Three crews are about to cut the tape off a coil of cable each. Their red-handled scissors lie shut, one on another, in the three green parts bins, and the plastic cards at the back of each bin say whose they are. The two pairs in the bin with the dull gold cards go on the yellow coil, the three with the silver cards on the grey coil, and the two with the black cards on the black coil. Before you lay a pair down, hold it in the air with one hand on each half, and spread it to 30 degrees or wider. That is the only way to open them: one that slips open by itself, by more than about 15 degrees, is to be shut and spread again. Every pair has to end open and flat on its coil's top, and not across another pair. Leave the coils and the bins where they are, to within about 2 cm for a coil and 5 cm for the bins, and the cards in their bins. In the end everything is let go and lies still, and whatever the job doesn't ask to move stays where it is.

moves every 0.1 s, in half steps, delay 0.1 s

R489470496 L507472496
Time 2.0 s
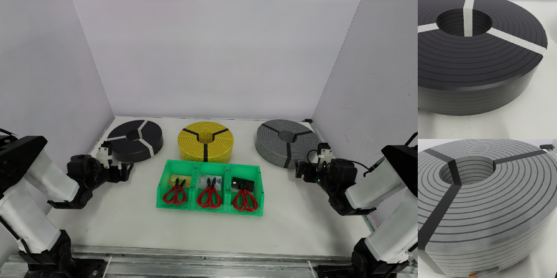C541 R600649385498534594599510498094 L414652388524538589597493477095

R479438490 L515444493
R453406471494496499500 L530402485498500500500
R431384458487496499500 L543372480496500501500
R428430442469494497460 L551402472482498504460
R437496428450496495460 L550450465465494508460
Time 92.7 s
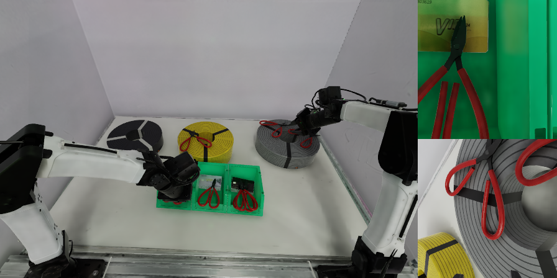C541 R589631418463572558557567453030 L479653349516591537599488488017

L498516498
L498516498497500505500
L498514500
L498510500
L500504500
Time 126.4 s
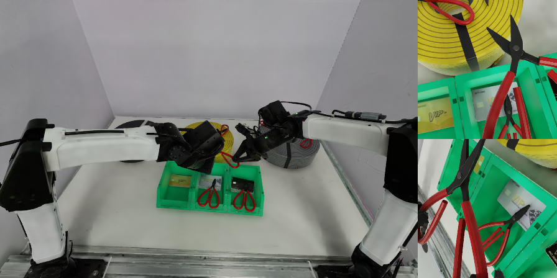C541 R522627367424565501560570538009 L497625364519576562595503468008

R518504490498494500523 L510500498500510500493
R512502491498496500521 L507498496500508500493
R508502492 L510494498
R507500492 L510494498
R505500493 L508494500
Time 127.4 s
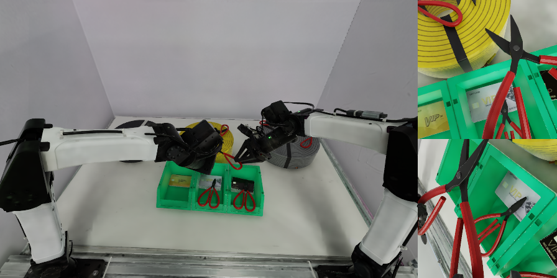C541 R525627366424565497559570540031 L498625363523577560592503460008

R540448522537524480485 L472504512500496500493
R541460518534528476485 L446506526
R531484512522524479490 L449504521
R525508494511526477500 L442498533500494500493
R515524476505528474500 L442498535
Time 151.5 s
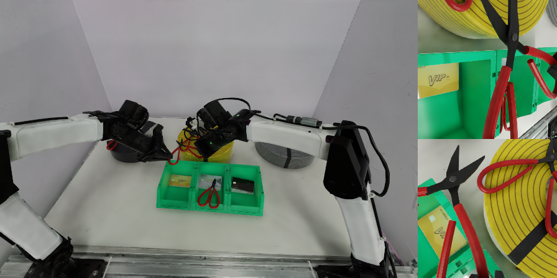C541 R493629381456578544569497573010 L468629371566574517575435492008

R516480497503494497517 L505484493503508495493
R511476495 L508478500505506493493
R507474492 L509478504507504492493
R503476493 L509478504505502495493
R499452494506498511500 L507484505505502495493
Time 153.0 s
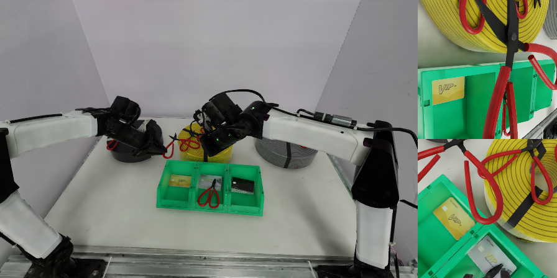C541 R499617371461578549579501561017 L462626378567571523574432497008

R506536464482530494500 L453520574499464504493
R506536464482530494500 L451522574497464505493
R508540459479534490500 L441520588497458505493
R503534467484528491500 L453518574499466504493
R501536465484530491500 L447520575499464504493
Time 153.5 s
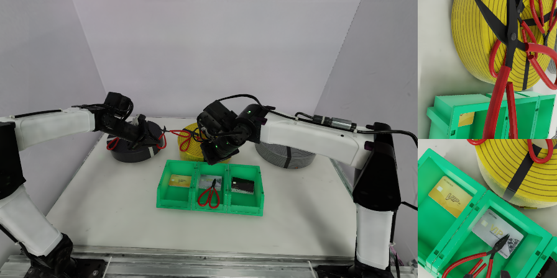C541 R502620363471585545587504549017 L454627390561571534573432510008

R505550464481532488500 L449520575499462504493
R509560457476534485500 L439520587498458502493
R503558467481528486500 L450520572500464502493
R506558464481528486500 L445520575499462504493
R508556461481530486500 L443518578499462504493
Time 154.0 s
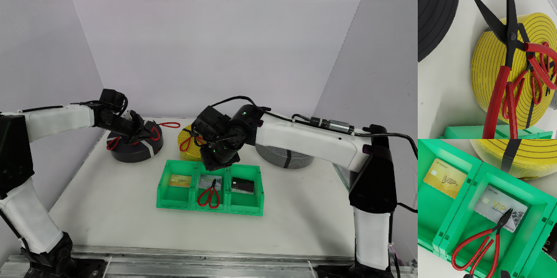C541 R504622357479589540593505537017 L446628400555571544570432522008

R509558455478534484500 L436518590501456504493
R504552462482528485500 L448520571501464504493
R506554460482528485500 L440522572499462504493
R509556457480530484500 L441520576498460502493
R510558451476534485500 L432516591500456502493
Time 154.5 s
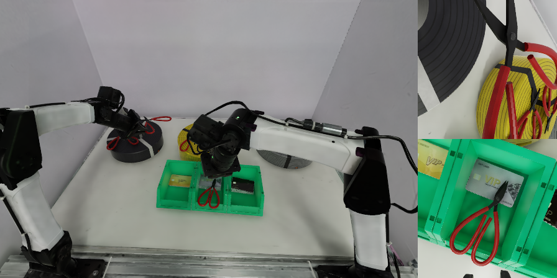C541 R506627350488593534598504521017 L437629412546572553565433535008

R505554458481526486500 L442520570498462502493
R506556454479526486500 L441536566499462504493
R508556451476528485500 L443546566499462504493
R506556454478526484500 L447546565501464504493
R504552462482518485500 L456560553501470504493
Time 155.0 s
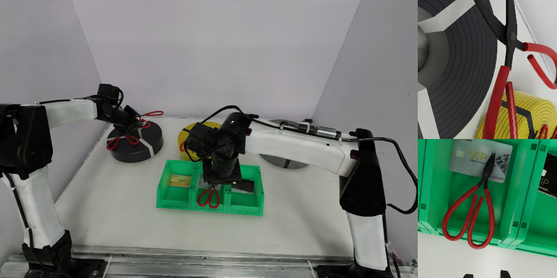C541 R508630345496596527600502506017 L430632423536572559558433546008

R500544473487512488500 L463562537501476504493
R498536480490508490500 L473560526503482503493
R499534484492506490500 L479556517501486504493
R499534484492504490500 L479564509499488504493
R497534486494504489500 L479566505497488505493
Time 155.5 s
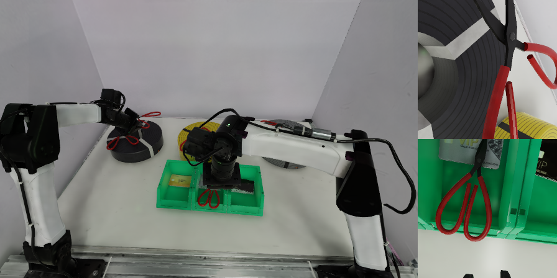C541 R509632342499597523600501501017 L427637428532571563555432549008

R495530489494502491500 L480564502497488505493
R496520491497502495500 L480564502495488505493
R499506496 L480560502495488503493
R500496500 L480558502495488503493
R500494502 L479560498495488503493
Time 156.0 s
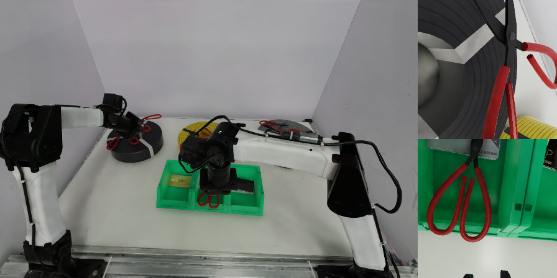C541 R508637341503598520600497500017 L427642429532570564554431548008

R500494502 L479558498495490505493
R500494502 L481554498495490505493
R500494502 L481546498495490505493
R500494502 L481542498495488503493
R500494502 L481542496495488503493
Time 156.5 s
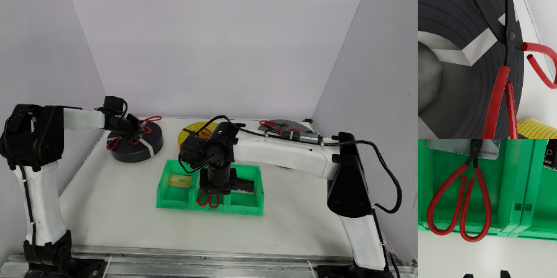C541 R508637341503598520600497499017 L427644429532570564554431548008

R500494502 L479542496495488503493
R500496502 L483540496495490503493
R500496502 L485526499497494503493
R500496502 L492508502
R500496502 L497494503
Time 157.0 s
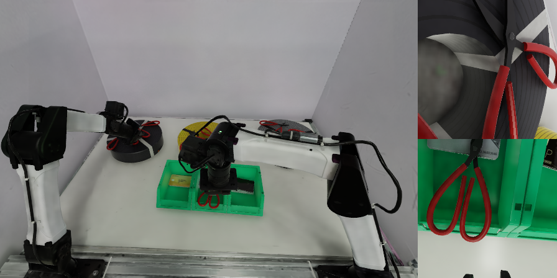C541 R508637341503598520600497499017 L425650428528572563553433553008

R500496502 L500496500
R500496502
R500496502
R502496500
R502496500
R502496500
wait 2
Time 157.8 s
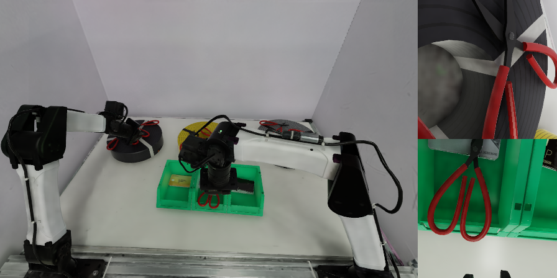C541 R508636341503598520600497499017 L424650429527572564553433552008

hold
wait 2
L502498500500500500514
L502498500500500500509
L502498500500500500508
hold
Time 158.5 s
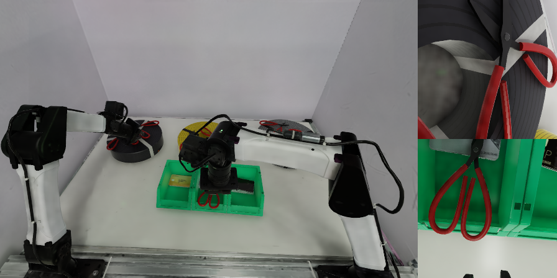C541 R508636341502598520600498499017 L424650429527572564553433552019

hold
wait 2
R488508511506502509500 L492478490499496504500
R478516521514504517500 L479458480500492508500
R479528533523510520500 L472434465501490512500
R477528546529516522500 L467418454501488512500
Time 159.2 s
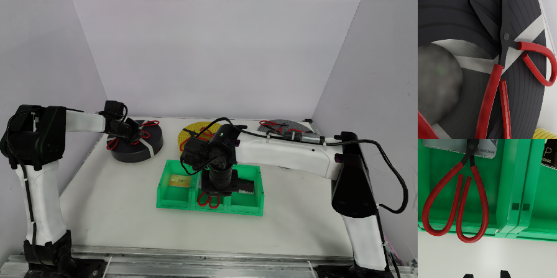C541 R509639340502598521600498499017 L424648428527572564553433553017

R475518546529516520500 L472430455498490511500
R478522540521514512500 L484452452495498503514
R480522531516510507500 L495480450489504498514
R485526524511508502500 L501496449487506495510
R492536518507508496500 L504494452489508494500
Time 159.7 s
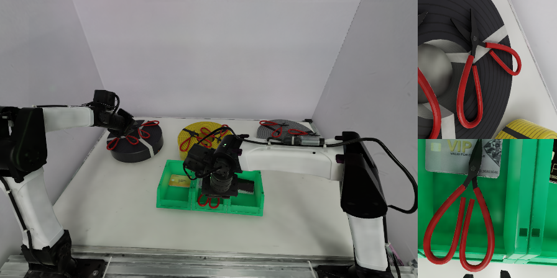C541 R508643344498595531600504494017 L421634422524570568553432551030

R497540515503506493500 L505492466491508496500
R501546512502506489500 L503496475493506497500
R502552510499506488500 L501502484494504499500
R504552509499506486500 L499506486494502499500
R506550509499504486500 L497506486494502501500
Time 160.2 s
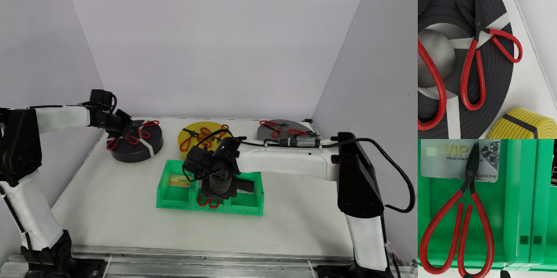C541 R509645345501595532600502492017 L422633419527570566552432551030

R508546507499504486500 L497506486
R506540507499504486500 L497504488
R506536507499504488500 L498500492
R504532507500504490500 L499498494
R502524508500504492500
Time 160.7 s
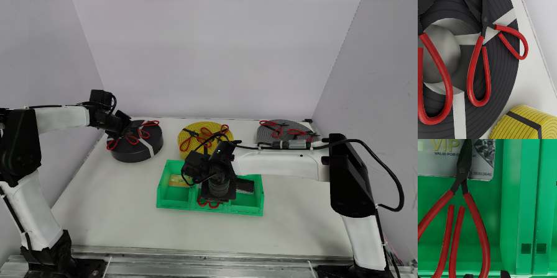C541 R509649345504595531600498491017 L422633417527572564553433553030

R500522508501504494500
R500522508501504494500
R499520506501502494500
R499512504
R498502502
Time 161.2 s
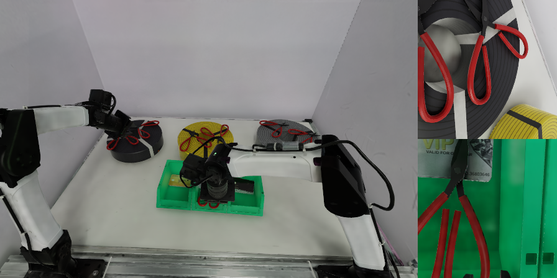C541 R509652346508595531599495490017 L422633417527572564553434553031

R498496502
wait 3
R502506500
R502512498500500498500
R503518497499500496500
R503524497497500495500
R506530499496500493500
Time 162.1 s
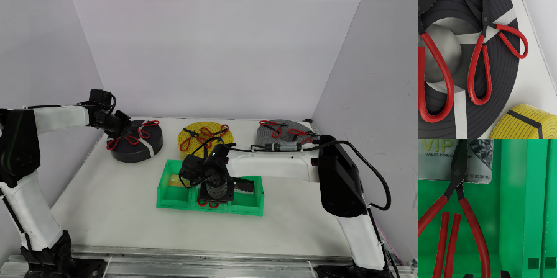C541 R509652346508595531599495490017 L422633417527572563553434553031

R506532499496500493500
R503524497
R502514498
R502508498
R502506500
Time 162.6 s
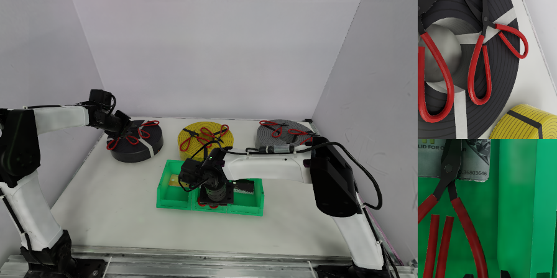C541 R510656346512595530599491490017 L422633417527572563553434553031

R502506500
R502506500
R502506498
R502506498
R502506498
R504504499
R502504500
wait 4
R500498500500500500484
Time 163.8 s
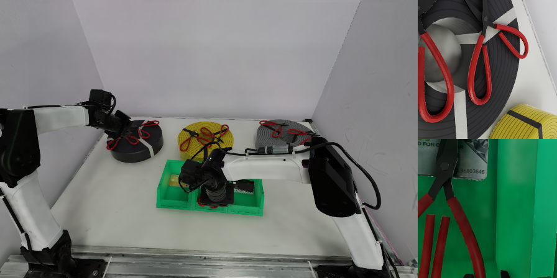C541 R510657346512595530599490490017 L422633417527572563553434553031

R500498500500500500484
R500500500500500500492
R498500500500500502492
R498498500500500502492
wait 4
R498478500503500505492 L525494482500508500500
R494458501505500511492 L548488465500518502500
R494454501505500511492 L549486463500518502500
R493434504508500517492 L566472455504524501500
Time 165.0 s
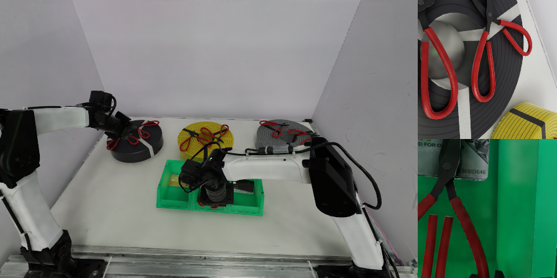C541 R510657346512595530599491490009 L423634415528573563554434552031

R491414504509500521492 L575468449504528501500
R489394506512500526492 L581472437500532502500
R487400507512500526492 L566478447498528502500
R491396504512500526492 L565482443497528505500
R494396501512500526492 L566488438497528505500
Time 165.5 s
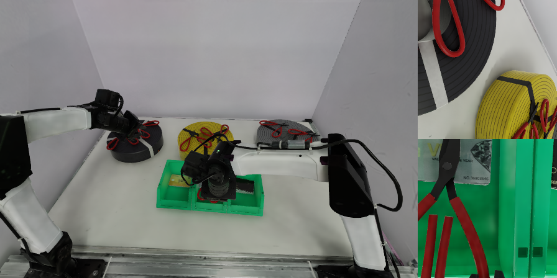C541 R509648346505594533599499490009 L436628408537570561561432541031

R496388501512500528492 L575490430495530505500
R496398501512500526492 L564490439497526505500
R510402510511500520492 L563486439497528505500
R526410517511498514492 L562488437497528505500
R540412522510498508492 L573486429495530505500
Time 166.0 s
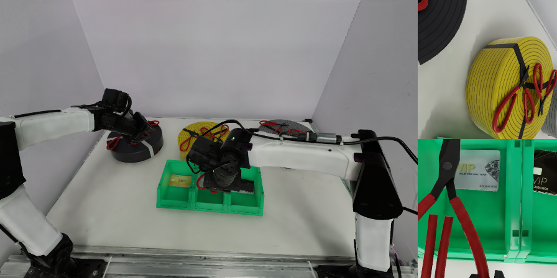C541 R509635346495592538599510490009 L448624400545570555567433530031

R538420523510498506492 L562490437495526505500
R552438532509496496492 L562488437495528505500
R562456540510496488492 L560486438497528505500
R574468549510494479492 L570480434497530505500
R567468543510494481492 L563474441499526504500
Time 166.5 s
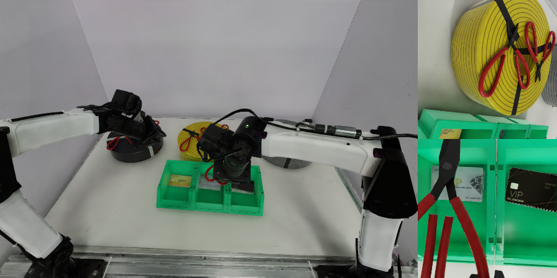C541 R517629351498592539599506491009 L460623390552572547573434520031

R564470539508494482492 L563468443501526504500
R559468534509492484492 L564462447503528503500
R561468536509492484492 L572458443505530503500
R554468531509494486492 L561460452502526502500
R537464521510496492492 L561464450502526502500
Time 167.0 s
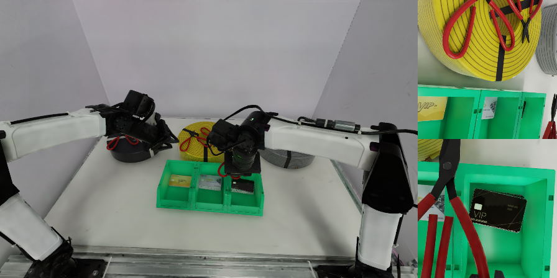C541 R528630357509592539600493493009 L473620380557573538576436508031

R519462512510496498492 L562466448501526504500
R510462506509496502492 L573468439501530504500
R507464505509498504492 L562474448501526504500
R507464505509498504492 L561482450499526506500
R507464505509500504492 L559492450498526509500
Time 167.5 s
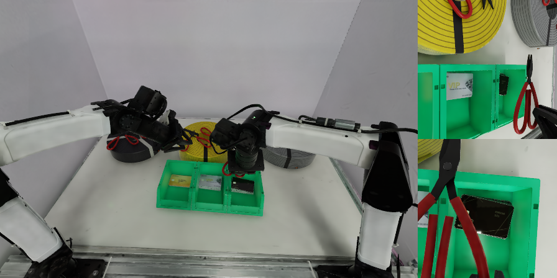C541 R531630359512591540599489495009 L485613371563571531576435494031

R505466505507500505492 L564492447496528509500
R503476505505500503492 L563494450497526507500
R499488504 L550496456497522507500
R497496505 L539498465497518507500
R495498505 L534498470497516507500
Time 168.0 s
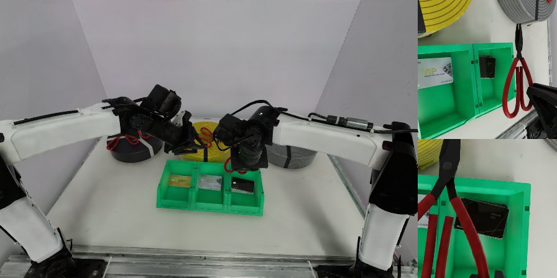C541 R532626359511590542599490495009 L495611363566572523575436483031

R495498505 L531498473497514507500
R497502505 L525500476497514507500
R498504502 L522502477497512507500
R498506500 L520502479497512505500
R498506500 L522502479497510505500
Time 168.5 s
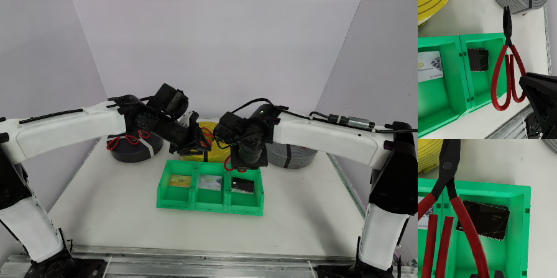C541 R531625359510590543600492495009 L499610360566572520575437479031

R498506500 L524500478497512505500
R498506500 L519502484497510505500
R498506500 L514502487497508505500
R498506500 L508506490497506505500
R498506500 L508504490497506505500
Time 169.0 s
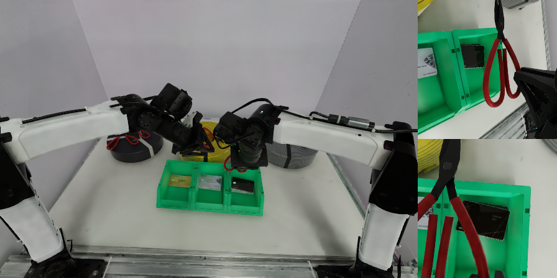C541 R531625359510590543600492495009 L502609358567573517574437477031

R498506500 L508504490497506505500
R498506500 L508504490497506505500
R498504500 L508504492497504503500
L505506493
L501502496
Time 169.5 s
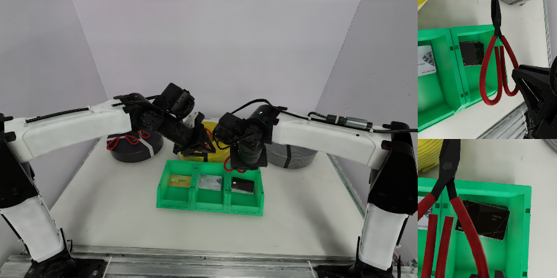C541 R531626359511590543599491495009 L503610357566574515575438476031

hold
hold
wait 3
L513514512
L524528524502500500500
L544540533503500495500
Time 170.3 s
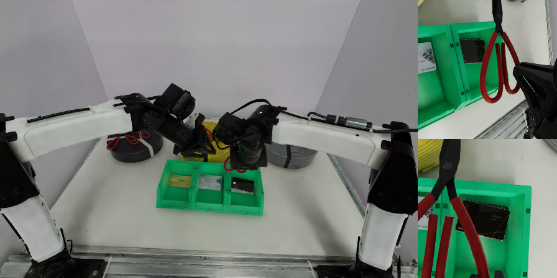C541 R531626359510590543599491495009 L503611357565575514575439476031

L558540539504502489500
L559526534507502484500
L554514523504506481500
L548506514500506482500
L542506507499508484500
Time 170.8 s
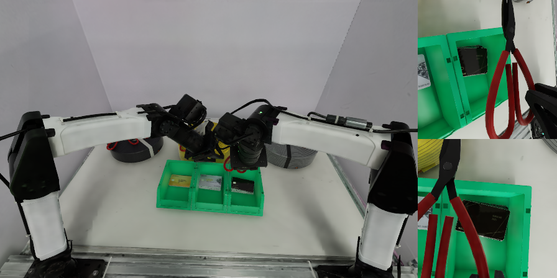C541 R531626359510590543599491495009 L510620362567574512574437476031

L532512505496506491500
L524510505497504495500
L517506504
L511506504500502498500
L509510504498502500500
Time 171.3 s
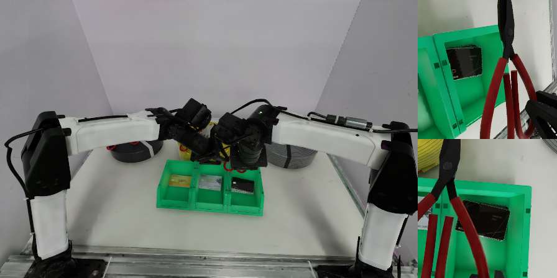C541 R531626359510590543599491495009 L514624362568573508572435476031

L509512504
L507512503
L502510500
L502504500
L502504500
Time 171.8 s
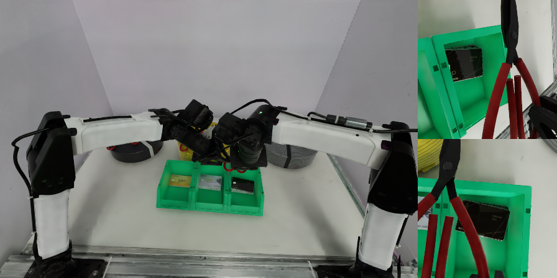C541 R531626359510590543599491495009 L515625362568573507572435476031

L502504500
L502504500
L502504500
L502504500
L502504500
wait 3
L498504500
L498504500
L498506498
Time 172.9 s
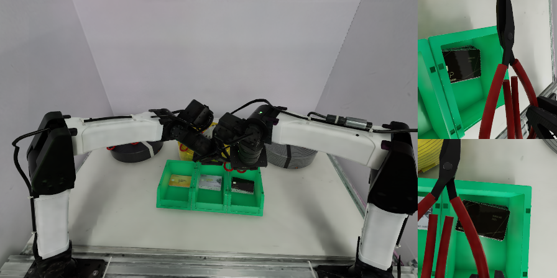C541 R531626359510590543599491495009 L516625362569572507571435475031

L498506498
L498510500
L500512502
L500504502
L500498502
L500494502500500502470
